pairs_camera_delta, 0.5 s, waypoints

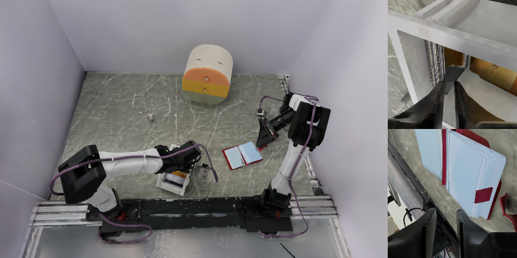R 292 66 996, -77 53 36, 54 23 81, 23. L -62 119 941, 22 7 97, -30 95 0, 9. Camera 938, 4 -51 -86

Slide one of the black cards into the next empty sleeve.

R: position x=+1 y=+1 z=+1 rotation rx=+0.2 ry=+0.3 rz=-0.2 grip=+1 | L: position x=+0 y=+1 z=+2 rotation rx=+0.0 ry=-0.2 rz=+0.0 grip=-1
